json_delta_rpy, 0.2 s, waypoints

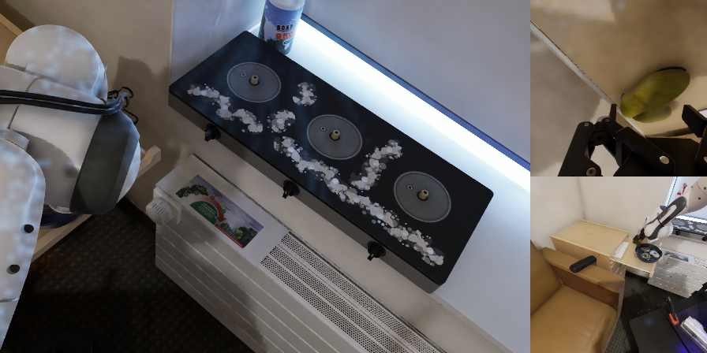R 749 -32 -27, 44 12 -89, -27 96 0, 90. Camera -3 -211 885, 54 -21 -82, -10 -98 18

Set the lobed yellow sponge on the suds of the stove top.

{"arm": {"grip": 0.55}}
